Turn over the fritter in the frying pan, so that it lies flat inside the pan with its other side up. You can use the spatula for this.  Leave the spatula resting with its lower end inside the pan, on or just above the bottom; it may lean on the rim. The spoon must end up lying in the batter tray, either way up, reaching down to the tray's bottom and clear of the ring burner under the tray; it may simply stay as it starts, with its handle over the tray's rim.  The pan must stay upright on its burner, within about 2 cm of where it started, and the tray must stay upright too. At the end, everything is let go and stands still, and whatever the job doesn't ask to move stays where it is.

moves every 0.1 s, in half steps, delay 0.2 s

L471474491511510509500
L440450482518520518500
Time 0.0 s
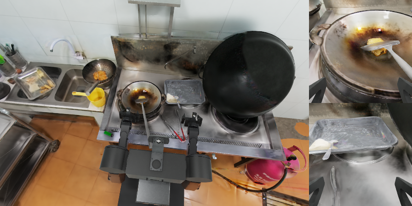C559 R577789400510535593599500489099e574802283 L462794410510540591599502489099e435800295

L413438475523520526494
L421436472525520526494
L447446469524524522494
L453452469522522522500
L455460469521522524495
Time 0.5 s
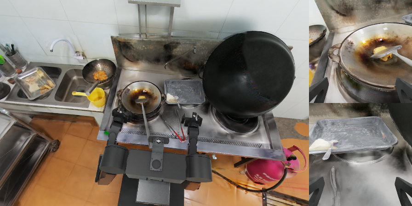C559 R577789400510535593599500489099e574802283 L450781406524523594593521471092e416793290

L466462467523524524500
L472470467523522524495
L477478468523522524500
L483486470520522522495
L481492472519520524500
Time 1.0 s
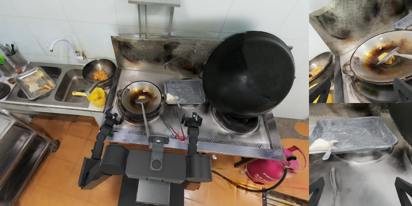C559 R577789400510535593599500489099e574802283 L443771399541507591580545461085e399781284

L485498471521520524495
L485506471519520524500
L491516471516520522500
L497518472518520522500
L511526471518520522495
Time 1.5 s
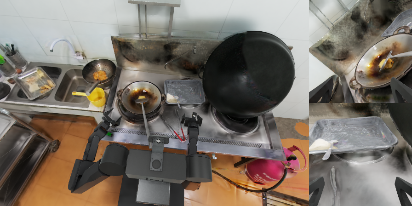C559 R577789400510535593599500489099e574802283 L442768391559497581560568459079e391772279

L523532469518522522495
L543538465516524520495
L551544465516522520500
L557544464516520518500
L559546466514518515500
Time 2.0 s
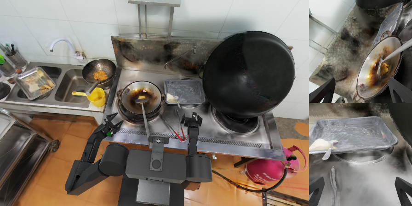C559 R577789400510535593599500489099e574802283 L450773384575495566536587466073e390770278

L551538473509514509500
L550536477509514509495
L554538476513514513495
L562542475513514511500
L564544475511514511500
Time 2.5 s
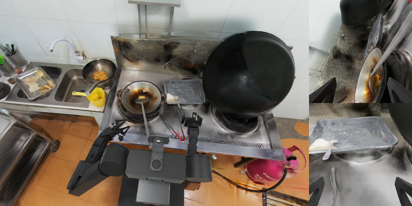C559 R577789400510535593599500489099e574802283 L464781376584497554519595474068e392773279

L562544477509514511500
L556538480509512509500
L539528486505508506500
L531526489504506504500
L529526491507506505500
